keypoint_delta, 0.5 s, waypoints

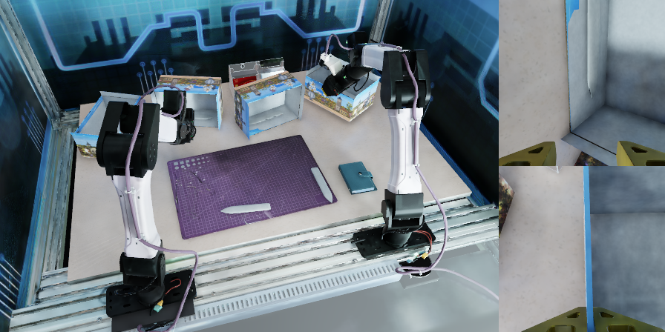R 255 778 1071, -42 81 41, 71 1 70, 2. L -192 767 894, 4 60 80, 6 -80 60, 33. Camera 856, 0 73 68, 100 1 0

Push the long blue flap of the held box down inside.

R500493500502497507495497501 L500500500500496503500504497
